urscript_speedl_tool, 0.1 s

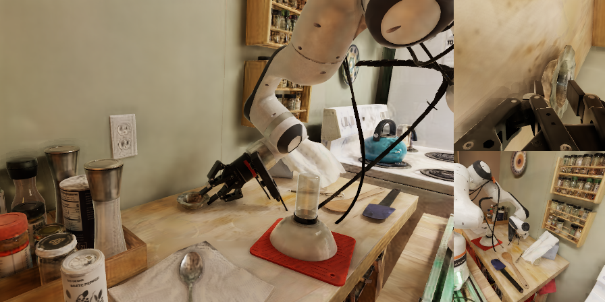R -48 310 736, -79 55 -27, -52 -83 -19, 32. Camera 336, 1 23 97, 100 -3 0

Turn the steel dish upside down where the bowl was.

speedl(in_tool([0.000, 0.000, 0.000, 0.00, 0.00, 0.00]), a=5)
rq_move(163)
